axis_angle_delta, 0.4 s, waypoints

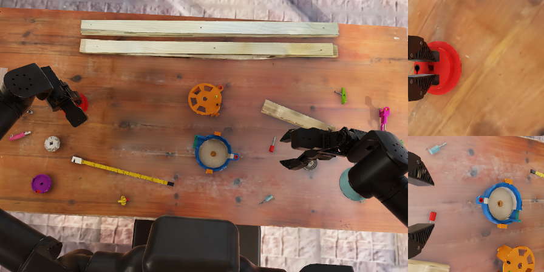R 340 -253 125, 0 42 -91, 100 0 0, 59. L 481 459 27, 21 16 -96, -63 78 0, 20. Camera 141 -22 1122, 22 2 -97, 7 -100 0

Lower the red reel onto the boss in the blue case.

right position: 0.1 -0.1 0.0; gripper: 6.0
left position: -1.7 -4.1 3.0; rotation: -0.01 0.97 -0.24 0.7; gripper: 0.0
